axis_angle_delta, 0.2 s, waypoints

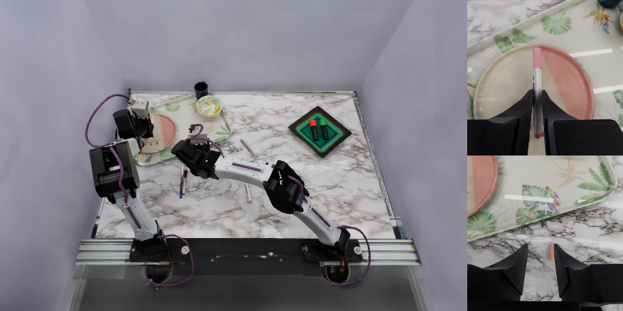R 362 184 83, 84 13 -53, 12 -99 -6, 38. L 499 400 77, 89 -12 -45, -12 -99 2, 13. Camera -160 54 966, 50 -1 -87, 0 -100 1

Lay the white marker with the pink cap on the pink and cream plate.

right position: 0.4 -1.8 -1.7; rotation: -0.74 -0.25 -0.63 6.3; gripper: 3.9
left position: -0.9 1.7 -2.5; rotation: 0.11 0.47 0.88 5.7; gripper: 0.0
